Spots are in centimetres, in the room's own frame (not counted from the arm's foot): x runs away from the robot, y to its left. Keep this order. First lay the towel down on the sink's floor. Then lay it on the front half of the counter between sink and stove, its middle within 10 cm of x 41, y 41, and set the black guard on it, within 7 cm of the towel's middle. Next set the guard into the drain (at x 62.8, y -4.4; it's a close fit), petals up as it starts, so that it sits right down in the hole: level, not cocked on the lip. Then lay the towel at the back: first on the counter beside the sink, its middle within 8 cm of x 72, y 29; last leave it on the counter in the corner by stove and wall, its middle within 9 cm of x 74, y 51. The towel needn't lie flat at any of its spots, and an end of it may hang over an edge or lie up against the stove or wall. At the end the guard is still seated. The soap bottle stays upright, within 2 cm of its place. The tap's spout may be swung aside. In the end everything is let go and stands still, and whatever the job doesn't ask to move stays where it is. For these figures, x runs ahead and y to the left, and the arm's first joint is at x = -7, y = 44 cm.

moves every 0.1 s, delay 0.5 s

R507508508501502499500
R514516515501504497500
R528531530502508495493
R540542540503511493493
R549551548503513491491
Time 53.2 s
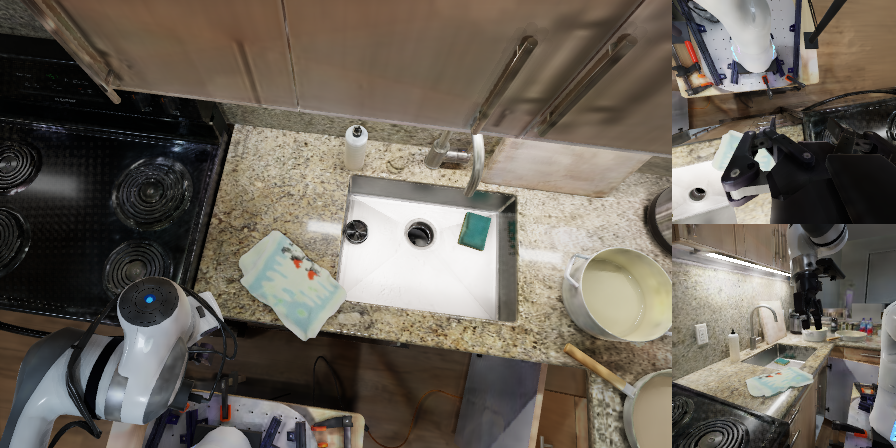C573 R417711247476595480406482528087e419631143

R553555551502514491500
R554557552502515491492
R554557553502515491495
R554557554502515491492
R554555555502515491500
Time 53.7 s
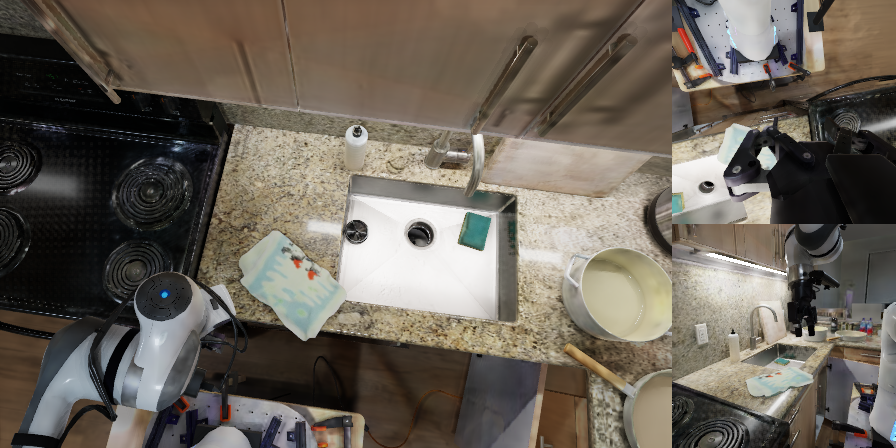C573 R423719256479597486407485533080e419628149

R554556557502515490492
R554557557502515490495
R547560551501513491494
R540561545501511493500
R529558533500507496500
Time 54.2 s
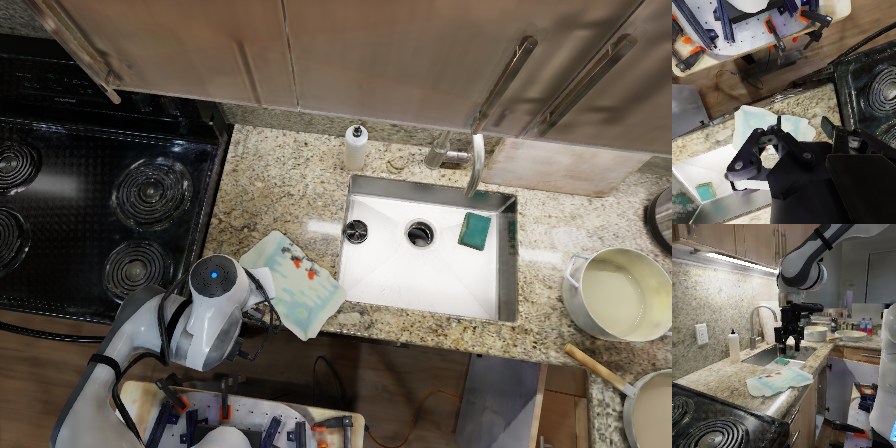C573 R442739274488599496413492549069e421620173

R520553523500504498500
R514536515
R510519511
R508506508
R507498507
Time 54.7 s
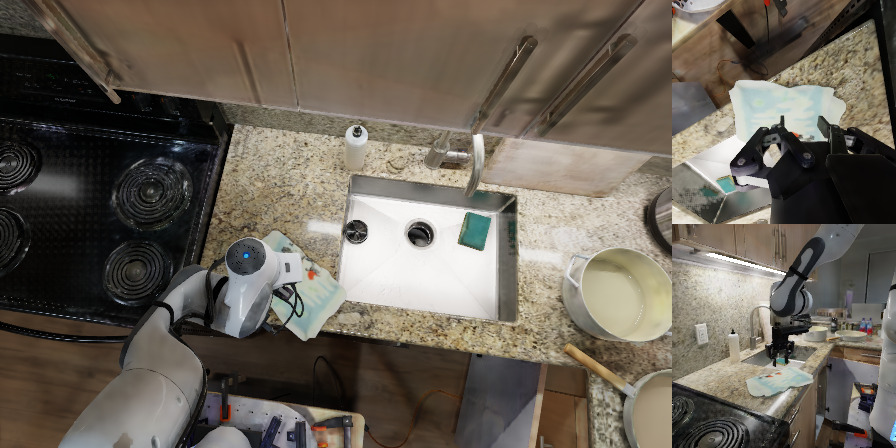C573 R457760290498600500421498561060e429621201

R506497506
R506497504
R505498503
R503499501
hold
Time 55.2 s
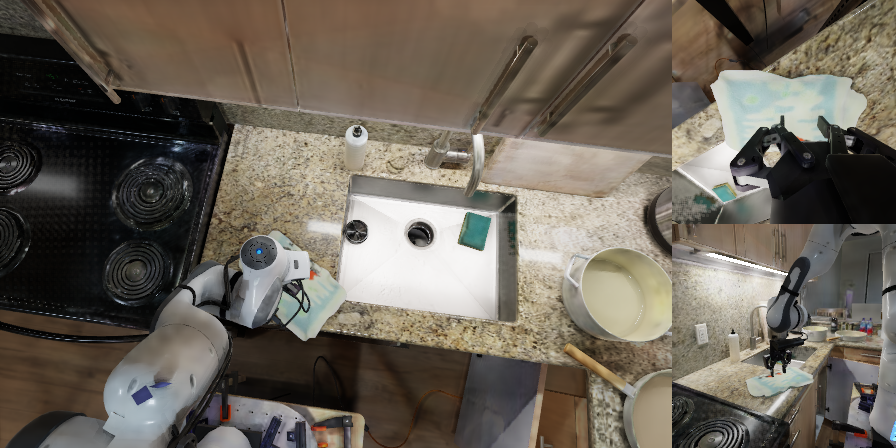C573 R460772293499600500422499563060e433625215

hold
hold
hold
hold
hold
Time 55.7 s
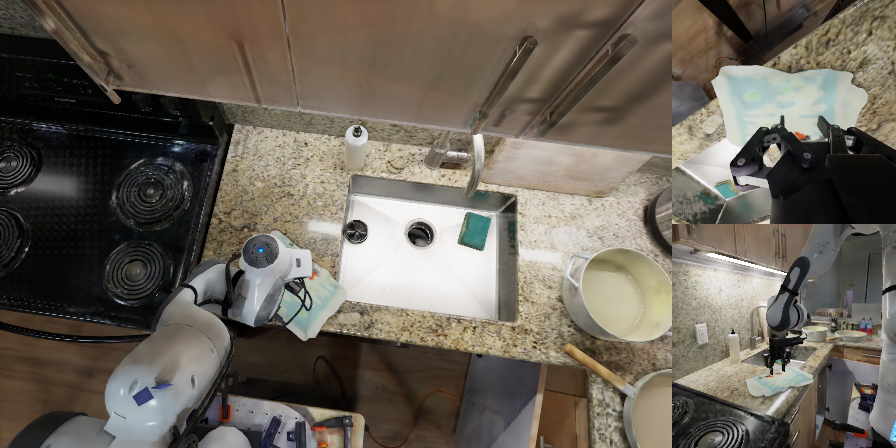C573 R462771294500600501423499564060e434625215

hold
R500512499
R500522499
R500532500
R500539501500501500500
R500530501500501500460
R500519502500501500460
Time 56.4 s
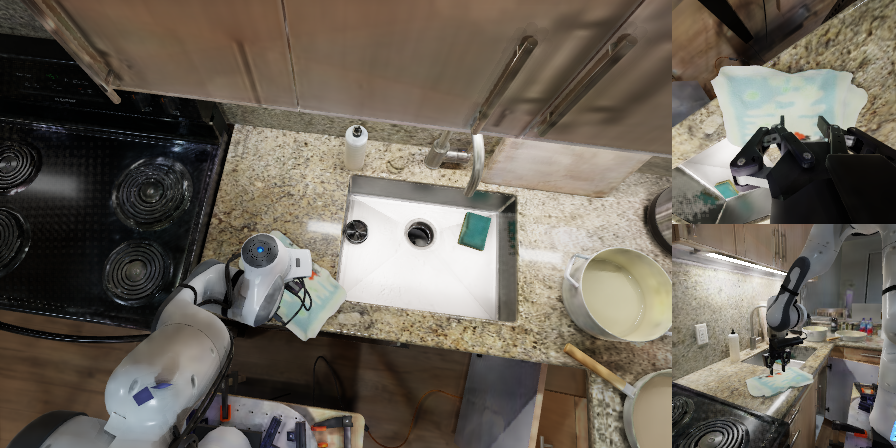C573 R462771294500600500423499564060e434625215

R500507504501501499460
R500503502501500500460
R499504500500500500464
R499505499500500500475
R498505498500500500485
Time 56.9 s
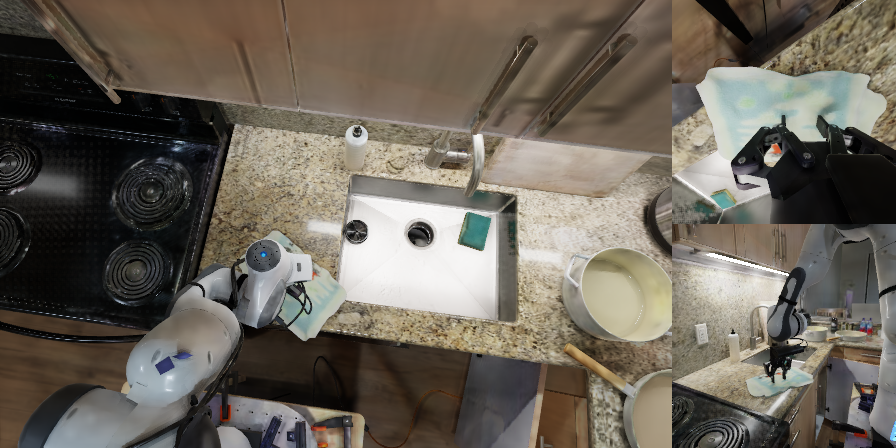C573 R461781293499600499423500564051e436628222

R498505498500500500486
R498505498500500500486
R498505498500500500486
R498505498
R498504498
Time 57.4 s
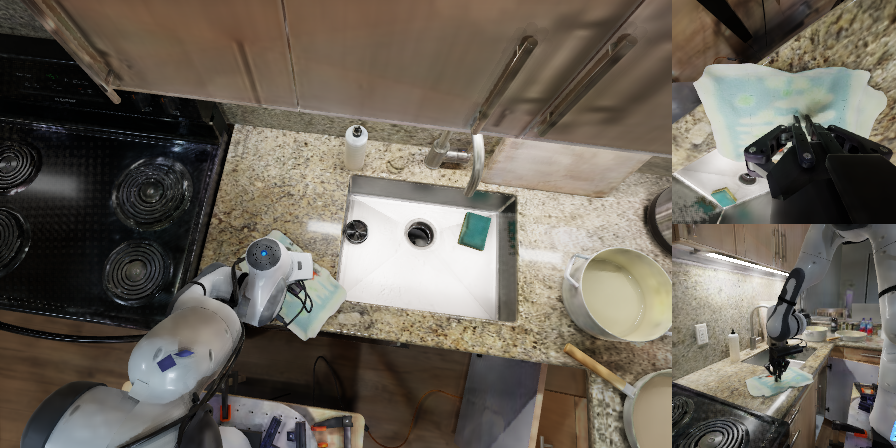C573 R462780295500600500423500564014e436628222

R498504498
R498504498
R498504498
R498504498
R498504498
R498504498
R498504498
R498504498
R498504498
R498504498
R501490498
R504477499
R509453499
R513431499
R518414499
R521407497
R528409497
R534415498
R547430502500491501490
R556442506499484501490
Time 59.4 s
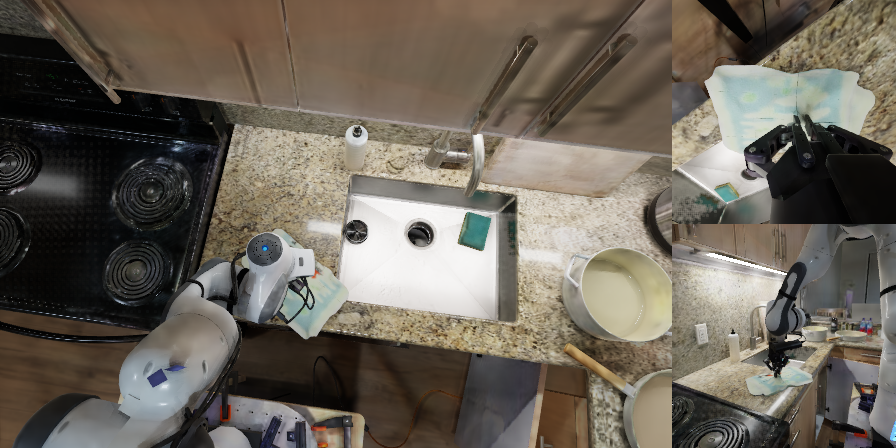C573 R464772296500600500424500565014e435626217

R565461510499478501490
R571475514498475501490
R574491518498475501490
R575502522498475502490
R574512523498474502490
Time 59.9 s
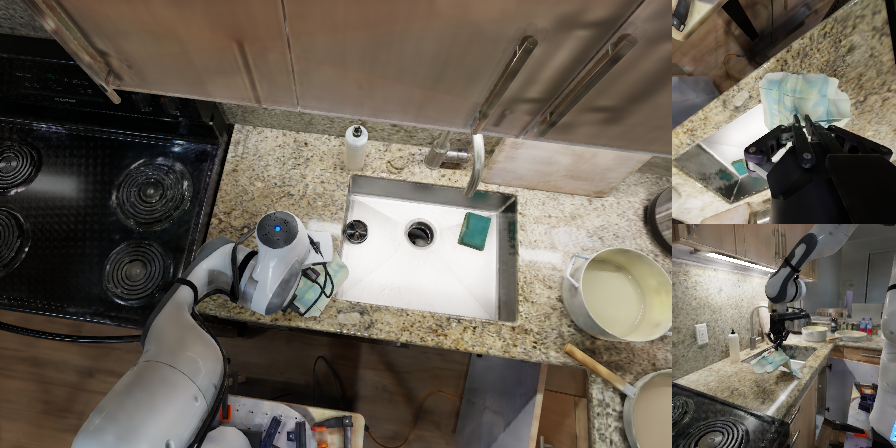C573 R477744298501600501423500564014e432621203

R573517524498474503490
R569525523499477504490
R566531522500480504490
R561540518500486504490
R557546516500491503490
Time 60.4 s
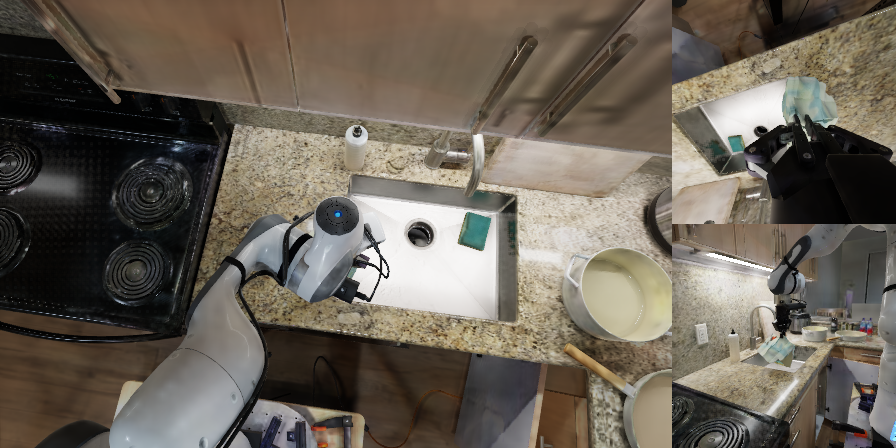C573 R501736301503600501410502543014e438623208

R551552514501494503490
R548557514502496502490
R545560513503497501490
R543561512503497501490
R541562512504497500490
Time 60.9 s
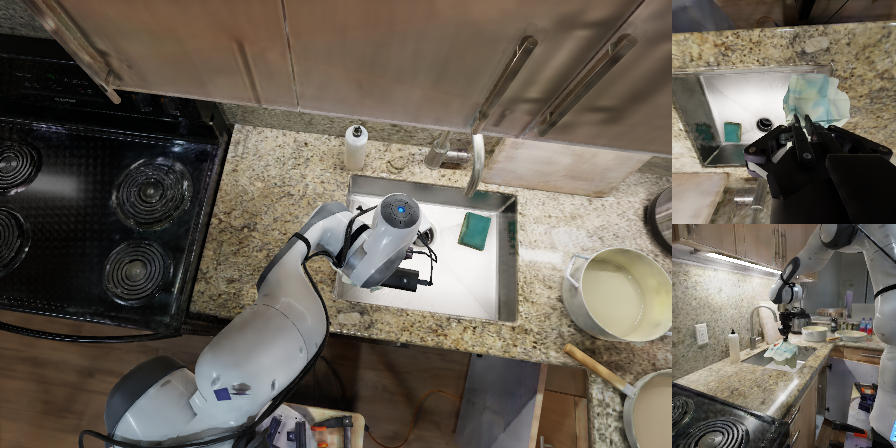C573 R529750304502600498402502519014e453636225

R540562513504497500490
R538563513504497500490
R536565512504497501490
R536570512504498501490
R537569513504498500490
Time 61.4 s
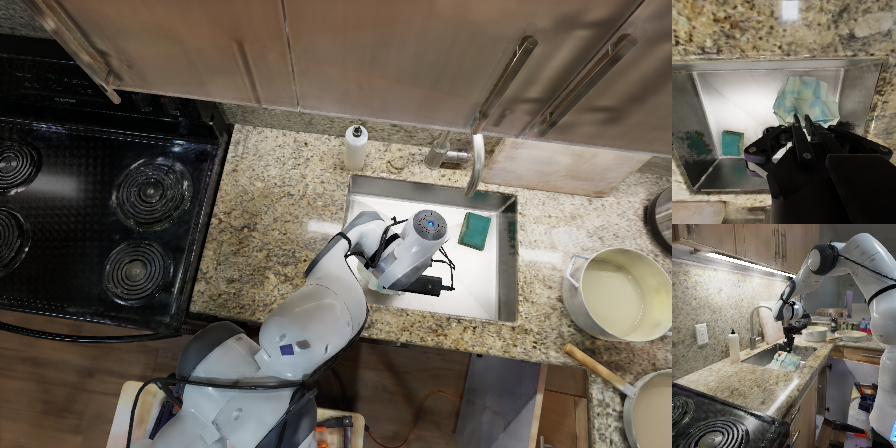C573 R544772303500600496401501517014e465650235

R535559514504498500490
R531550516504497500490
R522529518505497500536
R515511519505497500536
R509497518504497500535
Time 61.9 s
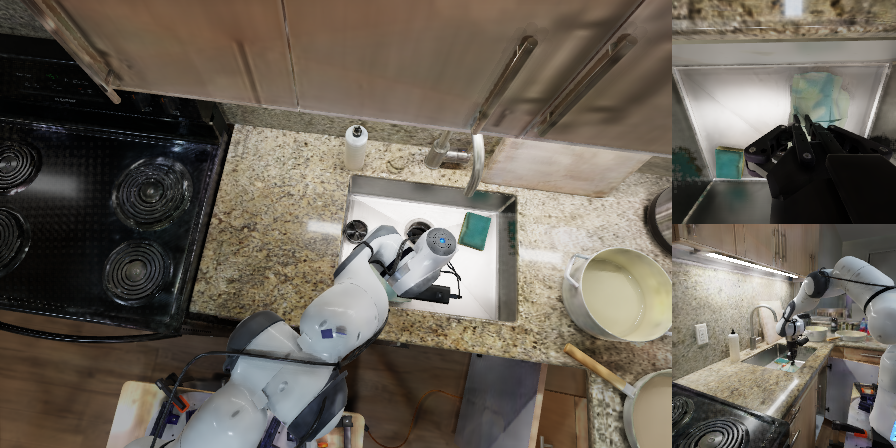C573 R557801301499600496401500517014e477672240

R504493516503497501525
R500494514503497501515
R499495510502498501506
R500495505
R500497501
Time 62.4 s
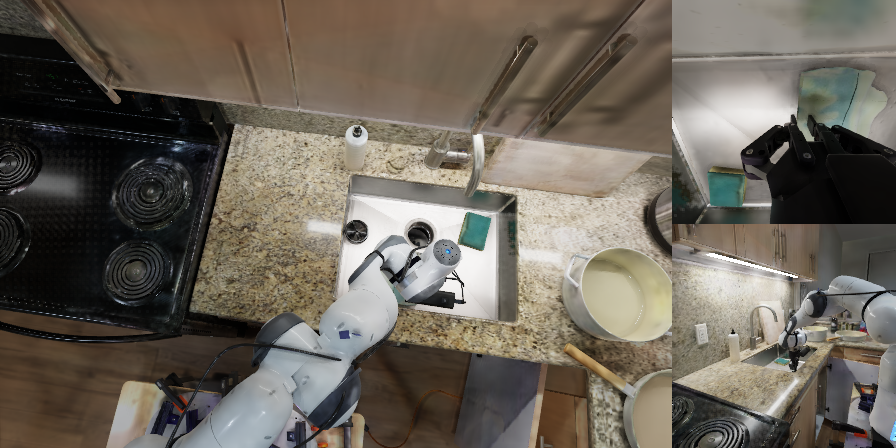C573 R565818301501600497401501517029e484691241

R500498499
R499499498
R500500498
R500500498
R500500497
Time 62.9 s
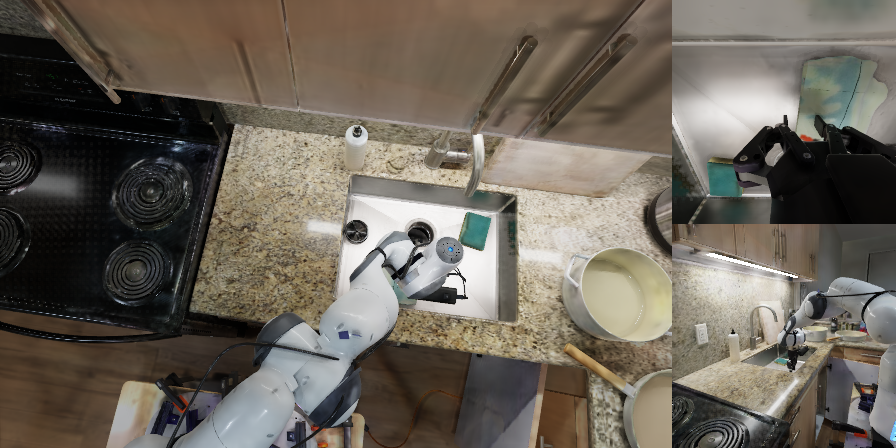C573 R565817305500600501401500515050e484692241

R500494497
R500488498
R499479498500500500510
R498470499500500500510
R497473498500500501507
R495479496
R493488494
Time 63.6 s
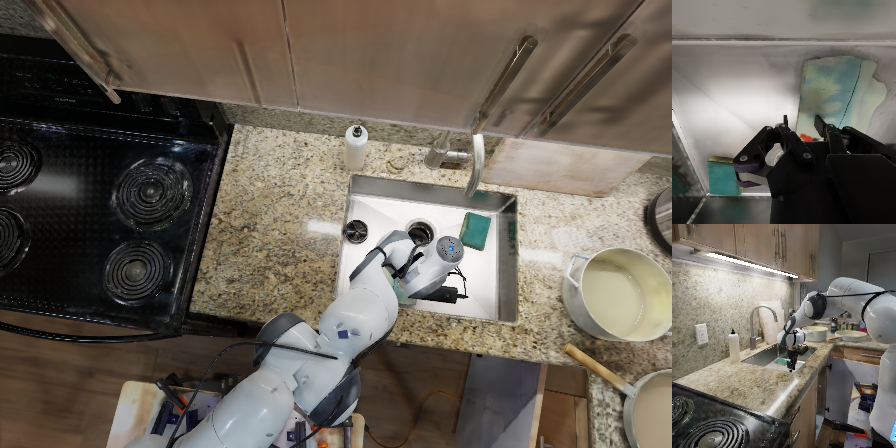C573 R566816305500600500401500514050e484692241

R493493493
R493495493
R494495495
R496496497
R497498499
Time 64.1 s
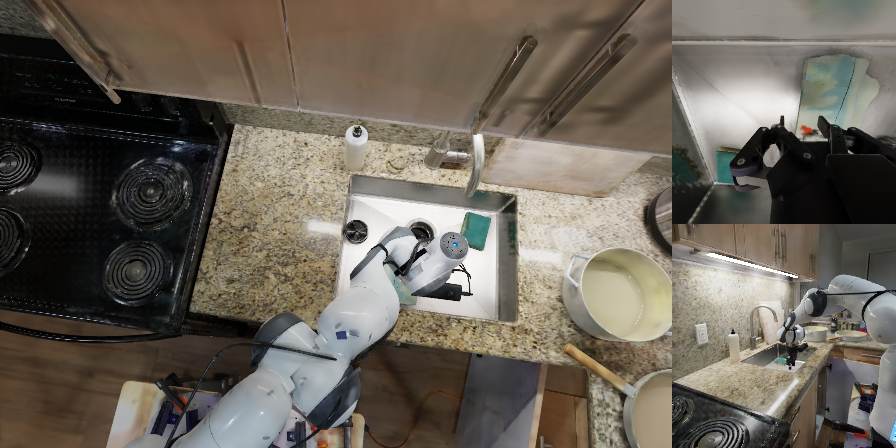C573 R567810306501600501401501514060e483689241

R499500500
hold
R501502502
R502502502
R502501503
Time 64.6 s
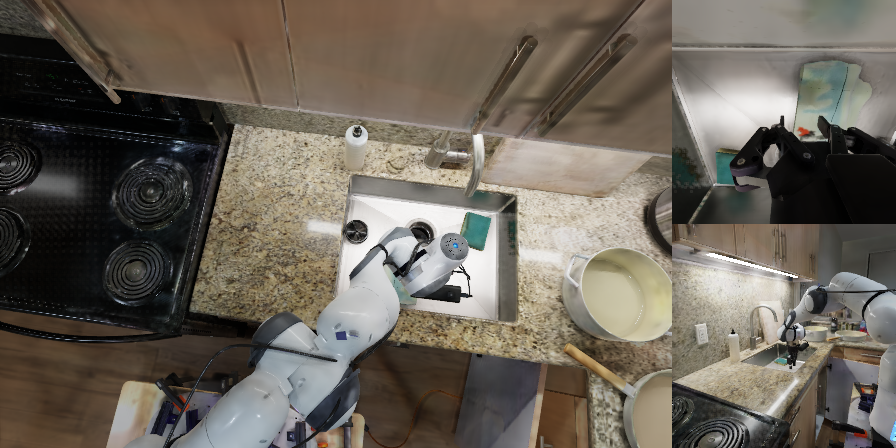C573 R566809305499600500401499514060e483686241

R502501503
R502501502
R502501502
R501502502
R501502501
R501502501
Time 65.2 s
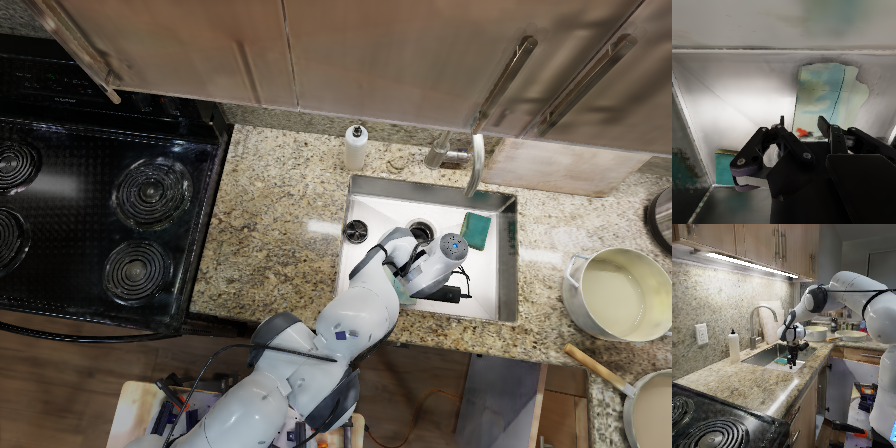C573 R565809304499600500401499514060e483685241

R501502500
R501502500
R501502500
R501502500
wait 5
R497509495500503500500
R493520490500505500500
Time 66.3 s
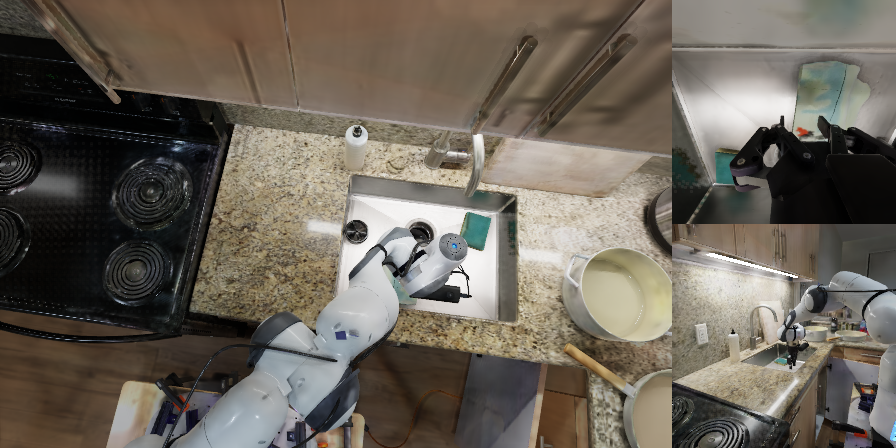C573 R565809305500600500401500514060e483686241

R493531490500505500500
R493539492499505500500
R495529496499504500460
R498517499500503500460
R501505502500503500460
R502505499500503499460
R502506497499502499464
R498509496499502500474
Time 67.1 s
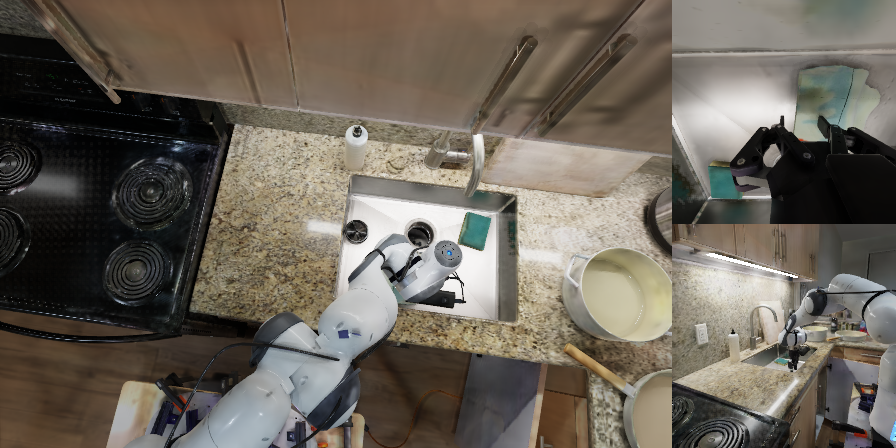C573 R563817302499600500401499516058e483688241

R495509497498502501484
R495509497498502501486
R496508497498502501486
R496508497498501501486
R496508497
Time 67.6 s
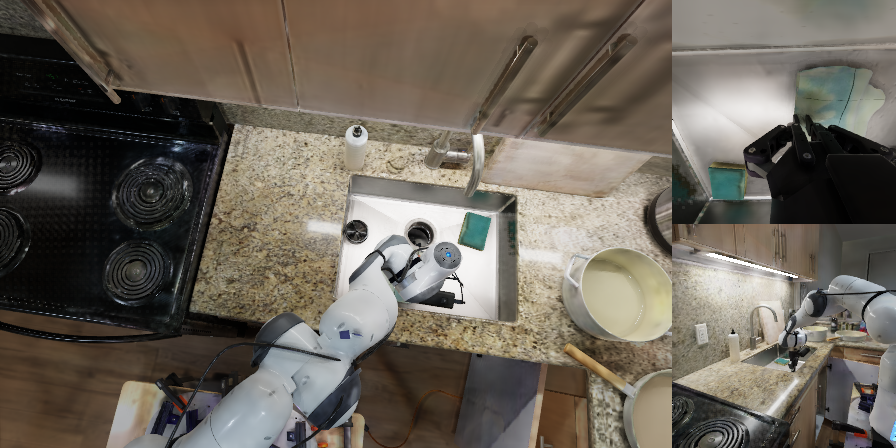C573 R564818303500600501402500517015e484690241

R496508497
R496507497
R496507497
R496507497
R496507497
R496507497
R496507497
R496507497
R496507497
R496507497
R496507497
R493495498
R491482498
R486460498
R482438498
R478419497498500501490
R474409494
R471406490496500502490
R470408486496500502490
R470411483495500501490
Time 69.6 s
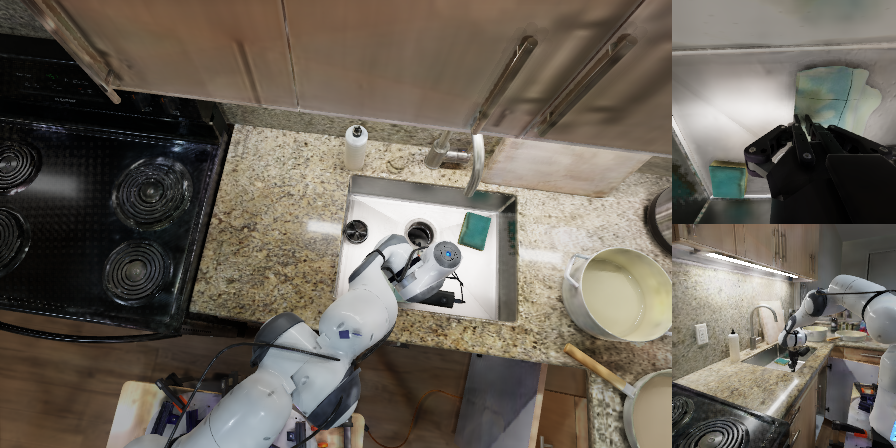C573 R564815304501600502402500517014e483687241

R471413482495500501490
R469415482495500501490
R467416482495500501490
R460419482495500501490
R454422481495500500490
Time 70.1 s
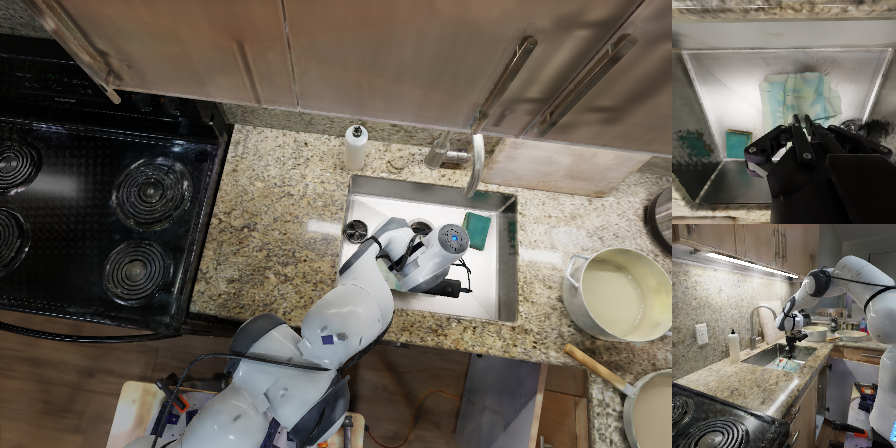C573 R560787308501600504401500516014e477668238

R443431480496501500490
R435438479496501500490
R425451476496501500490
R420460474496501500490
R415472473496502500490
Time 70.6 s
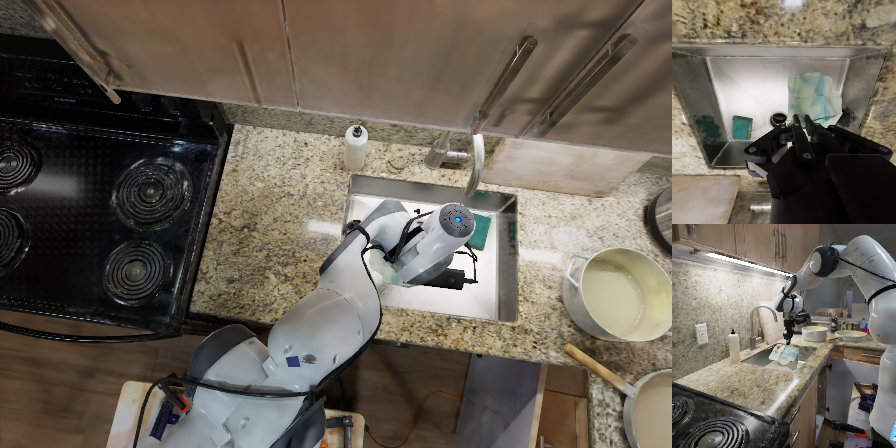C573 R553761308500600504401499514014e469651233

R414481473497502500490
R414487473497502500490
R415491475
R417495476
R419499477
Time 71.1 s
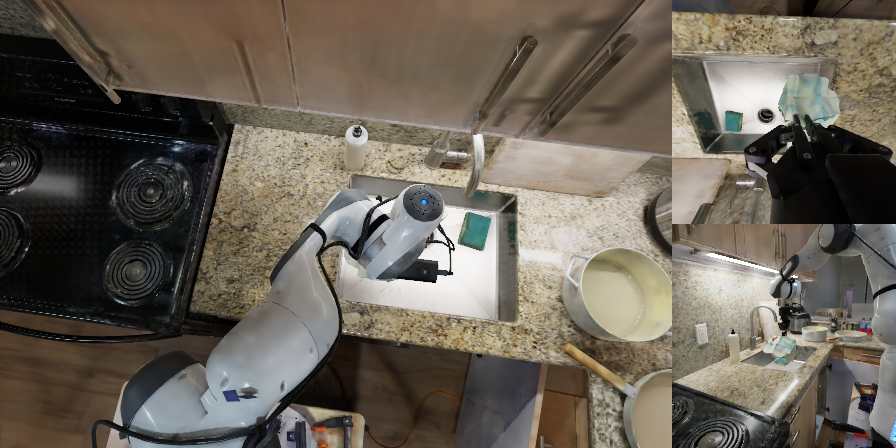C573 R534741309500600503401499513014e455636225

R421506479500501497490
R424513480500501497490
R428522482500501497490
R432530484500501497490
R439538487500502497490
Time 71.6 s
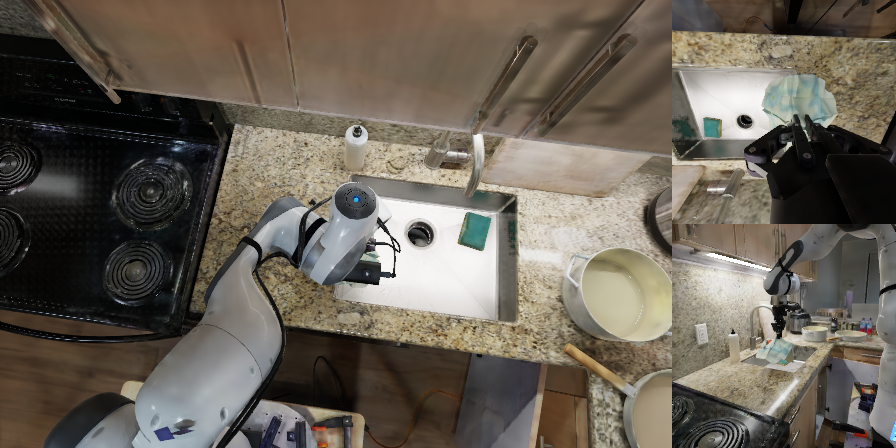C573 R503738307497600500401497513014e442626215

R444544489500502497490
R448548492
R451552495
R458552497
R464551497
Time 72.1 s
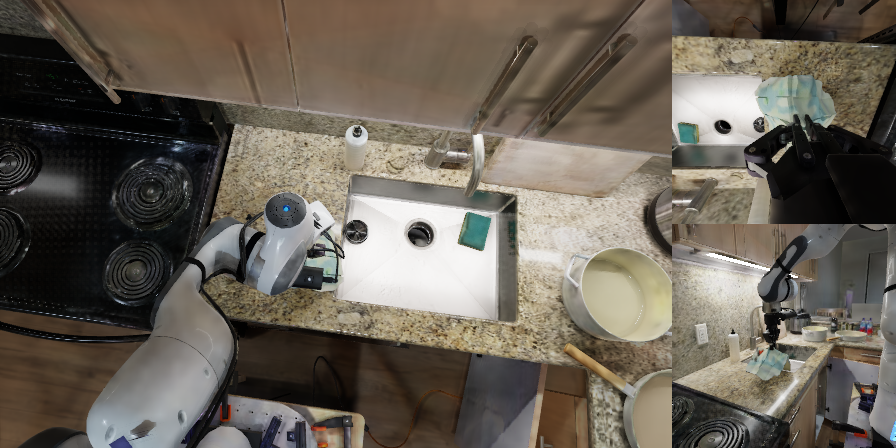C573 R472747305498600500401498513014e434623210

R476545497
R485540497
R494526497500501499536
R499513496500501499536
R501503497500501499535
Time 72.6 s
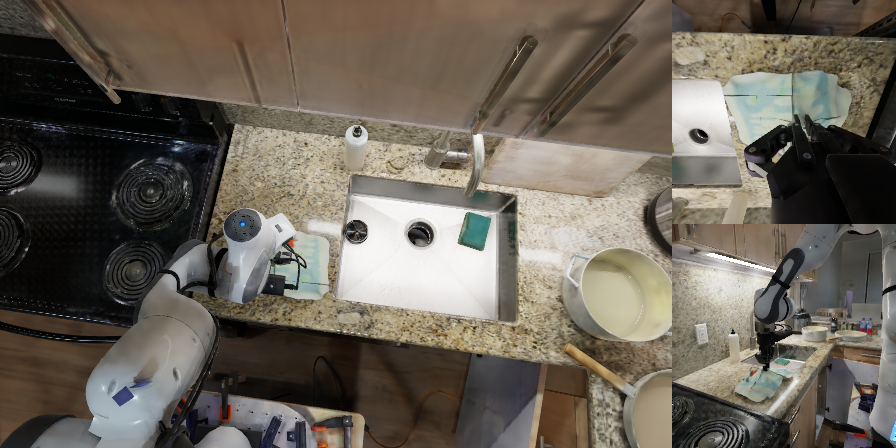C573 R452765305499600500401499514014e432625216

R501498497500501498525
R501497497500501498516
R501497497500501498506
R501497497
R501497497
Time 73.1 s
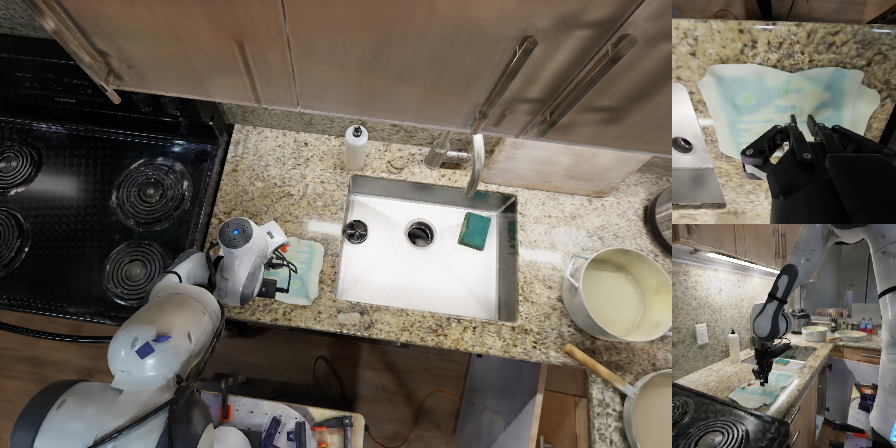C573 R446778305499600500401498514025e433630225

R500497496
R501497496
R501497496
R501498497
R500498498
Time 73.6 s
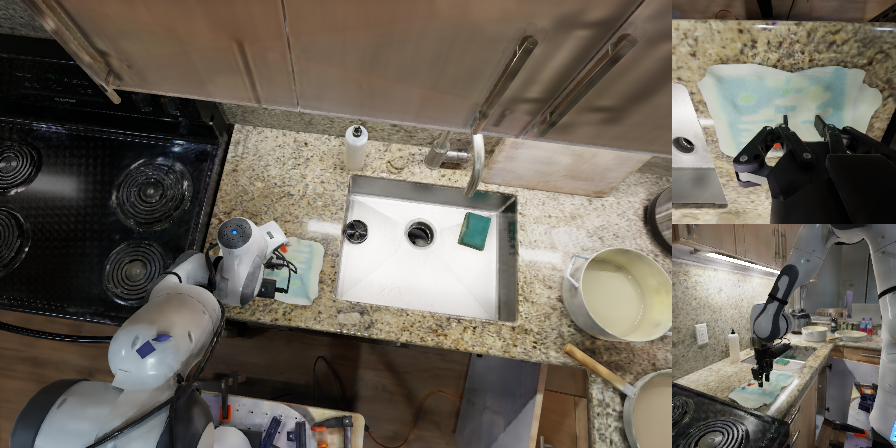C573 R447778305499600500401499515050e433630225

R500499499
hold
hold
hold
hold
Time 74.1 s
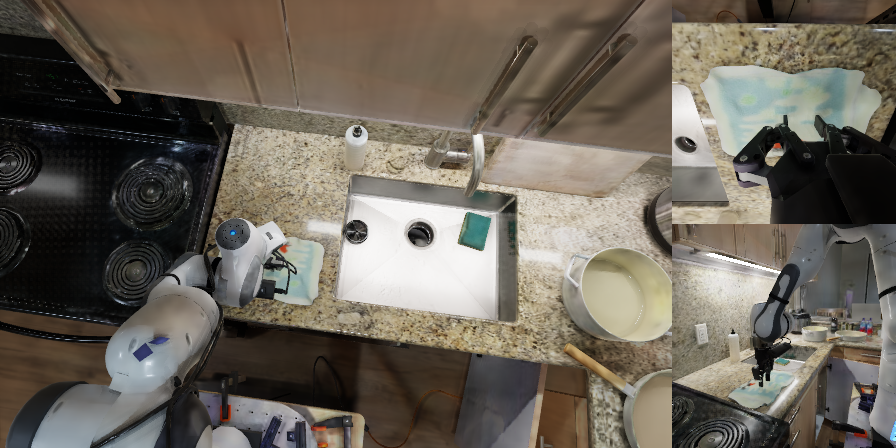C573 R447778305500600500401500515050e432629224

R500488500
R500474500
R509453505501497501500
R518437508501494502500
R539447519505485504500
R557463529509478506500
R570485536511473507494
R576501541511471507494
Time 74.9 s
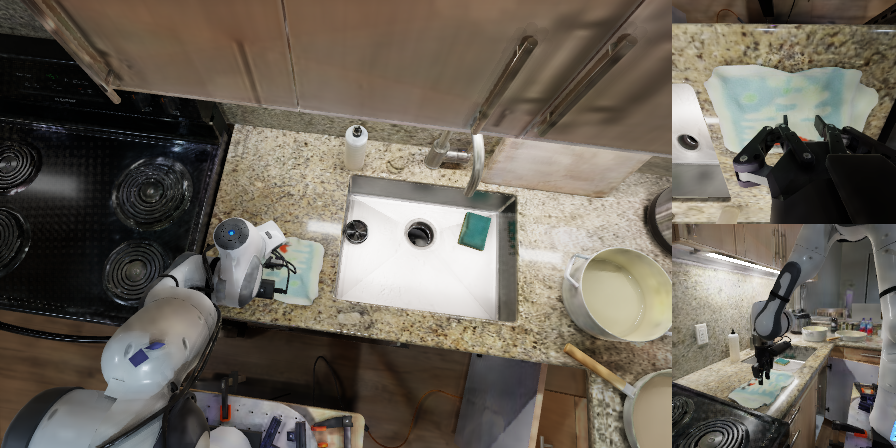C573 R447774305501600502401501515050e432628222

R577509548512470507493
R576514554513470507500
R574515558513469508500
R572515559513469509500
R571516561515468510495
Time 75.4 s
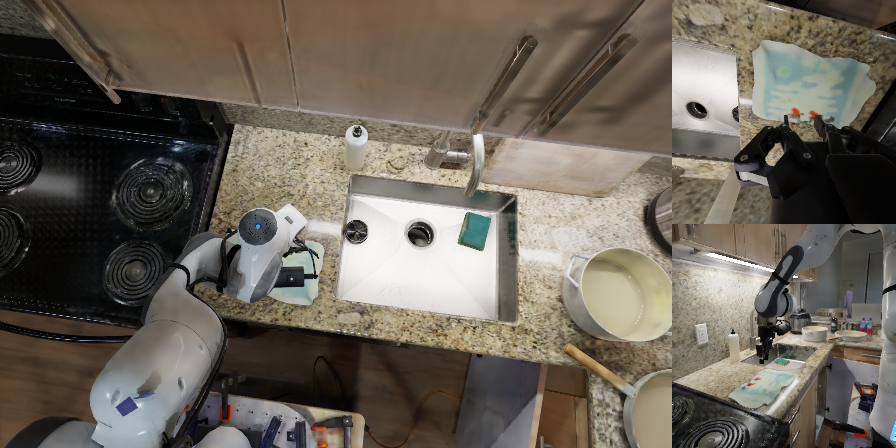C573 R464757312497599512400498494046e434625215

R572518563516467511495
R568529562517468511494
R565540562517469511500
R550560556514478509500
R537575551510487508500
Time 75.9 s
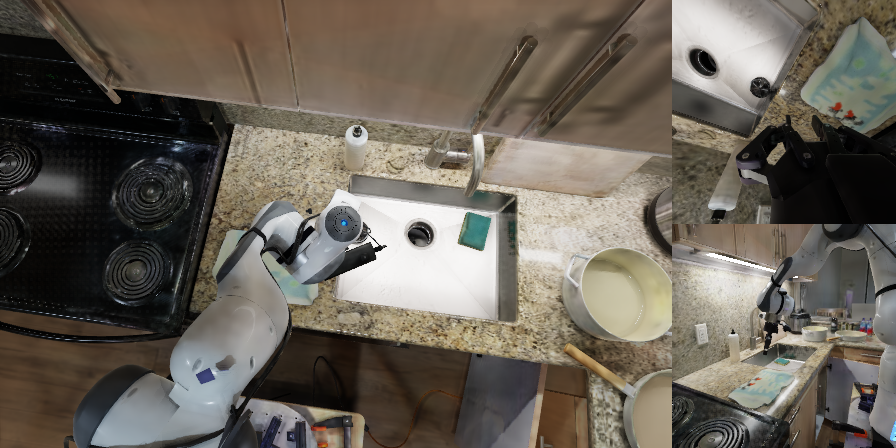C573 R491758324488597522407497462041e447632224

R520587542507493506500
R508592535506496505500
R503585528505497504500
R504577524505498503500
R506564520505499502500
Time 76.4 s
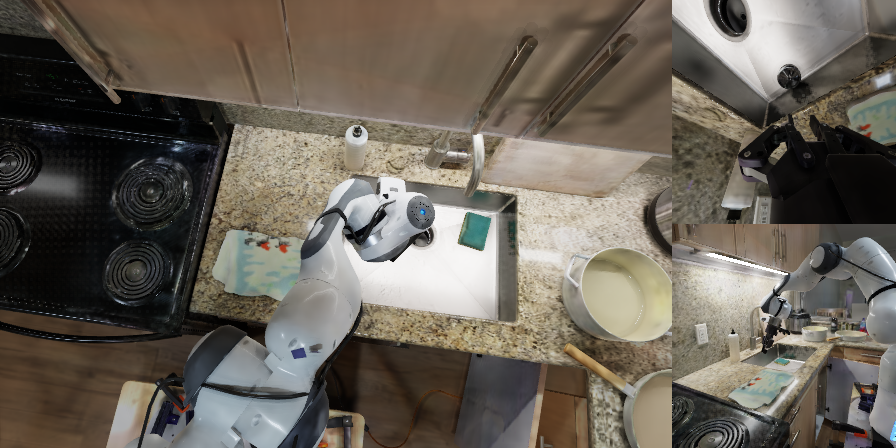C573 R517769339472592528428499431034e470655236

R508555517505499501500
R508537515505499501500
R507523513505499500500
R507512512505499500500
R505506511504499501500
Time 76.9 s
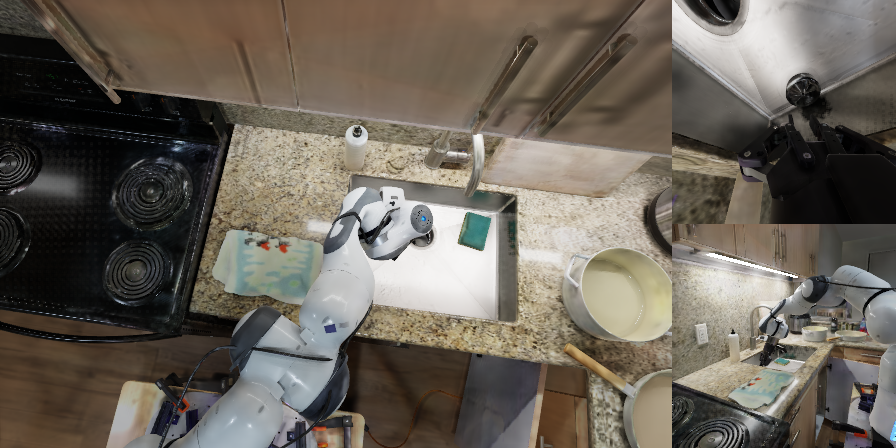C573 R518799345466590528431497428034e477680244

R504505509504500501500
R503506508504500501500
R502507505503499501500
R502505504
R503502502
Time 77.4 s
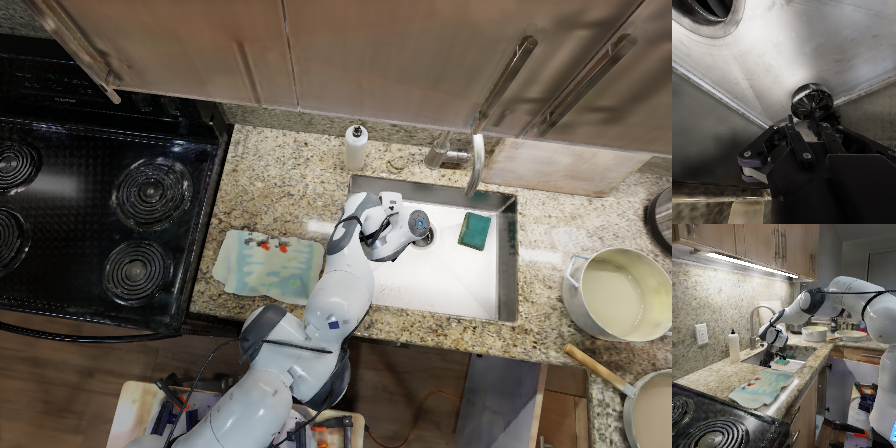C573 R519809347467590529431498427034e478691246

R502499501
R501497500
R499497500
R497498499
R497498499
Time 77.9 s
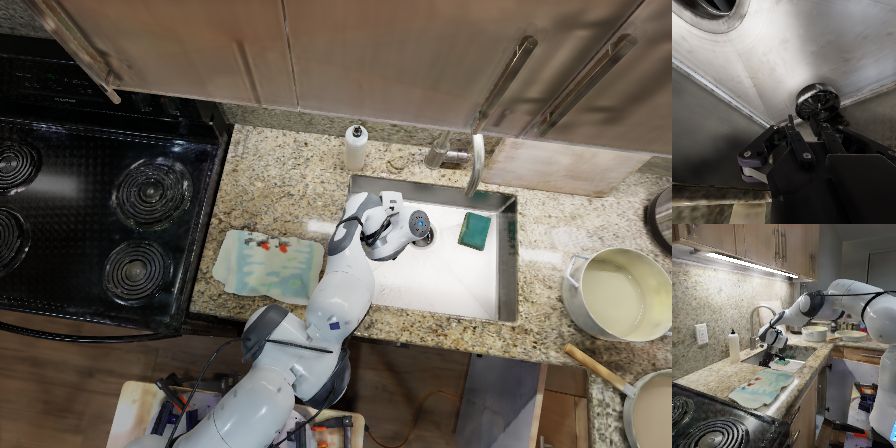C573 R520811349466589531432500427034e479694246

R497499498
R498499498
R498499498
R498499498
R498499498
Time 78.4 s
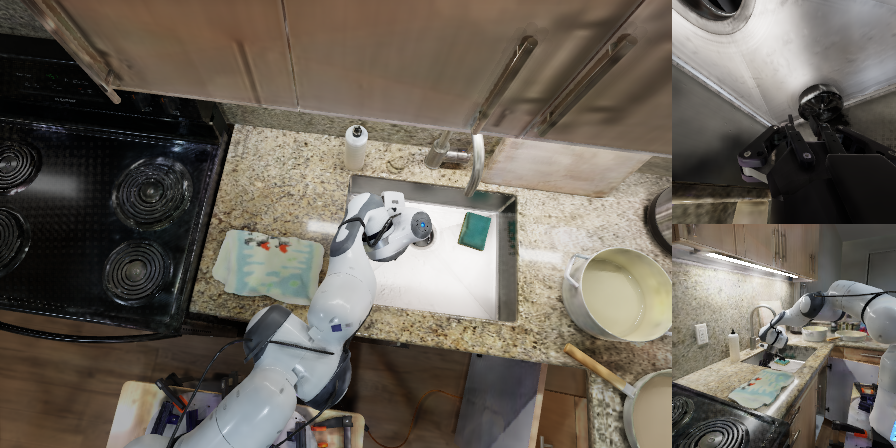C573 R521811350466588532432501427034e479695246

R498499498
R499499498
R499499498
R499499498
R499499498
R499499499
R501505499
R502512499
R503519499
R505525500
R505522502
R506517504
R507511506
R507508507
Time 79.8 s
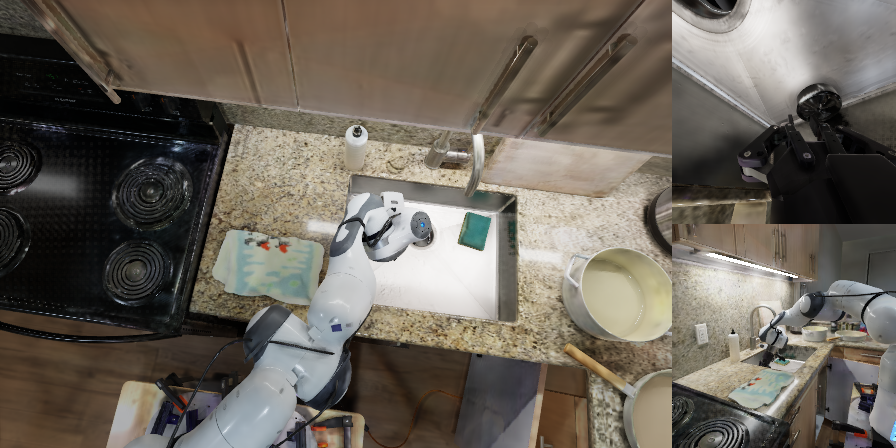C573 R520811349465588532432500427034e479696246

R507506507501500499466
R506507506501500499466
R506506506501500499470
R506503506501501499480
R504500503501500499490e500503500
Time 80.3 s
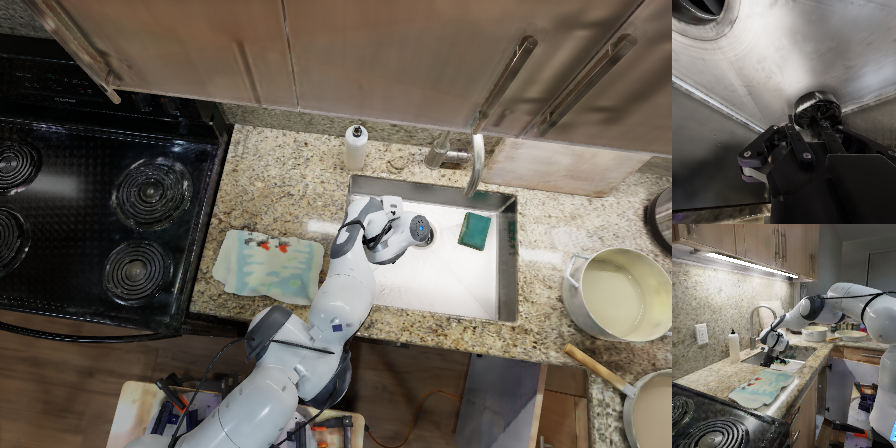C573 R520815348465588531432498427034e479698246

R503500503501501499493
R503500503501501499493
R503500503501501499493
R503500503
R503500503
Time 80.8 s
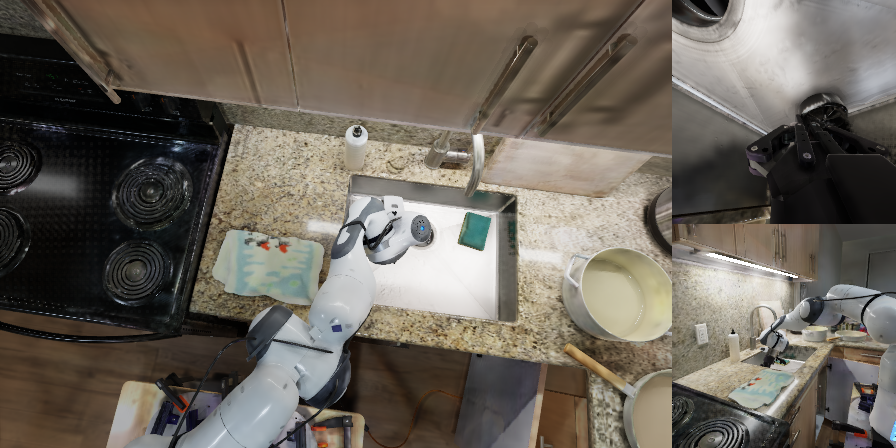C573 R521817348465588531432498427007e479700246

R503500503
R503500503
R503500503
R503500503
R503500503
R502500503
R502500503
R501500503
R501500502
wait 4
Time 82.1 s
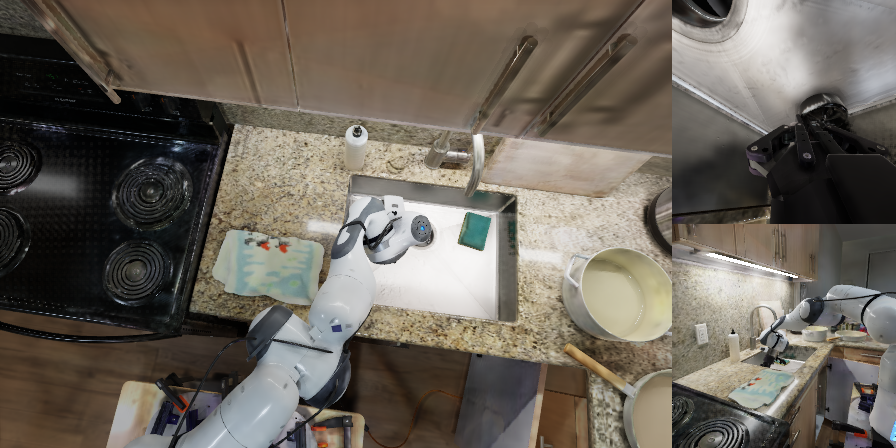C573 R521817349465588531432499427007e479701246

R500486500
R500472499
R499448496
R498427493
R495411488498499502493
R492404482497499503493
R488404475496499505493
R485407471495499505493
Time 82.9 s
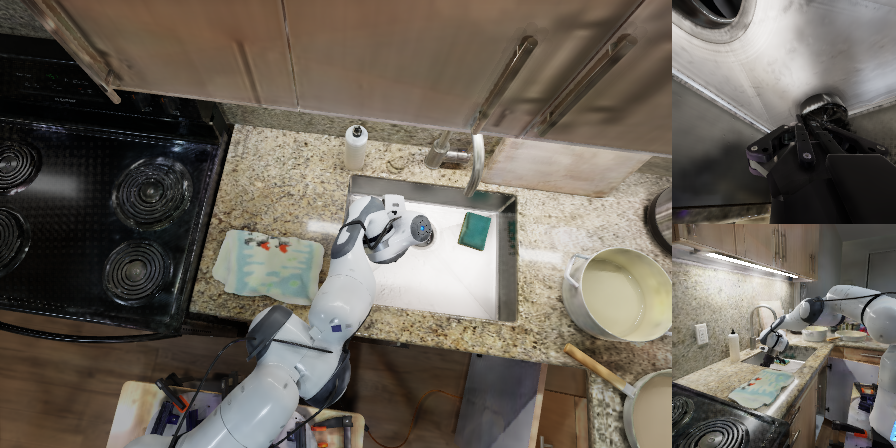C573 R522816350467588533431501428007e479701246

R476412465495499505493
R468415462495499505493
R450428454495497505493
R435438447495495505493
R422458440495494505493
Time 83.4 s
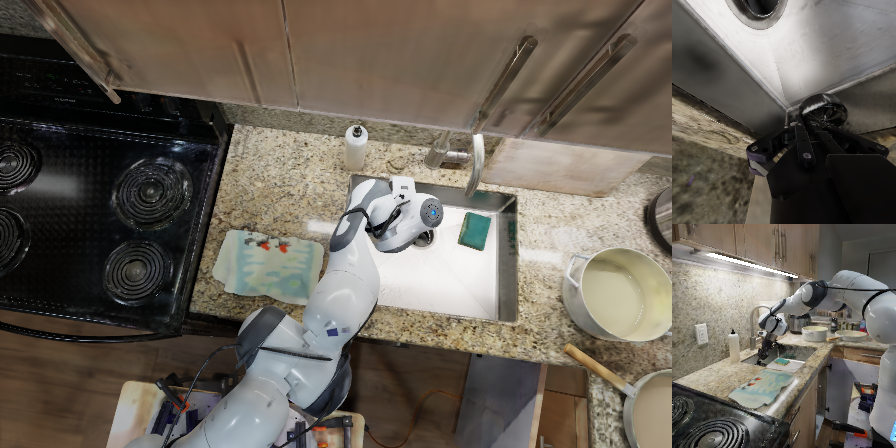C573 R526790354470588536431506428007e479684244

R415472436495494504493
R413484434496494502493
R414490433497494501493
R415493432498493500493
R417493431498494500493
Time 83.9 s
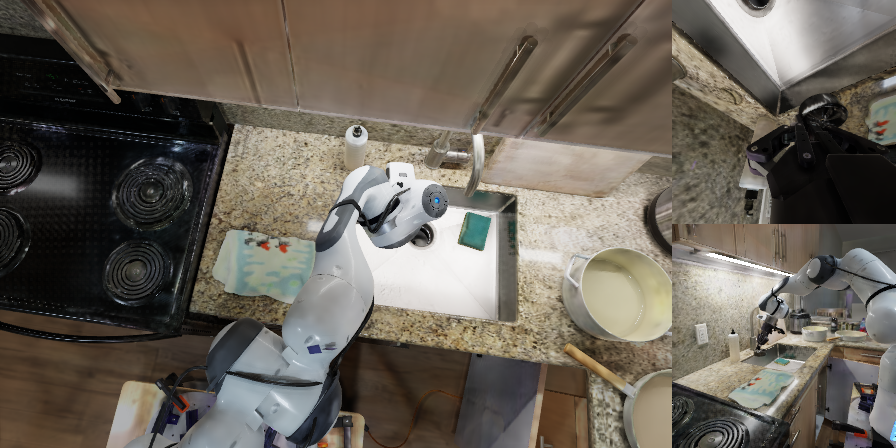C573 R517762349468588535432504427007e472660237

R419492431498494499493
R421492432498494499493
R422494433498494498493
R424497434498494498493
R438514441498495498493
